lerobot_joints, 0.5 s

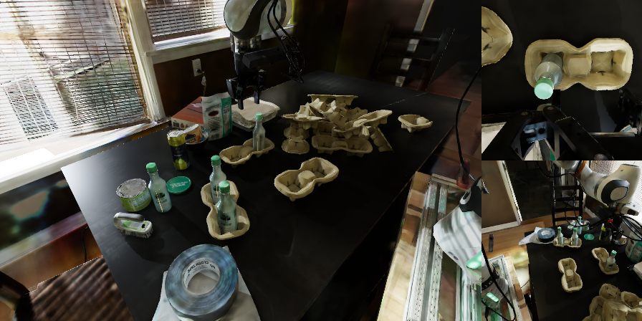R joints -8 27 -2 -103 -1 129 12, 637 -115 226, -2 -3 -100, 33 94 -3, 62. Camera 199 506 540, 50 -64 -58, -80 -59 -4
{"j1.pos": -8.4, "j2.pos": 26.9, "j3.pos": -1.5, "j4.pos": -103.2, "j5.pos": -1.3, "j6.pos": 129.2, "j7.pos": 11.6, "grip.pos": 71}

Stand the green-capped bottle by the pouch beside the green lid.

{"j1.pos": -12.0, "j2.pos": 26.9, "j3.pos": -1.6, "j4.pos": -102.9, "j5.pos": 0.8, "j6.pos": 129.9, "j7.pos": 5.8, "grip.pos": 70}
